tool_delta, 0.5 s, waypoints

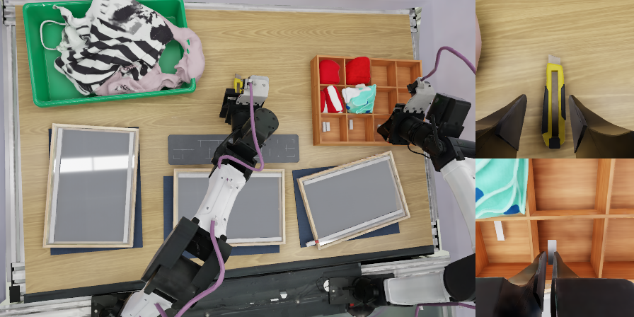R 557 808 144, -1 88 48, 100 1 1, 8. L 151 820 220, 2 43 90, 100 1 -3, 47. Camera 864, 18 98 7, 98 -18 0

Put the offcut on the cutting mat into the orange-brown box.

R499508525500504498516 L503505500498501500501
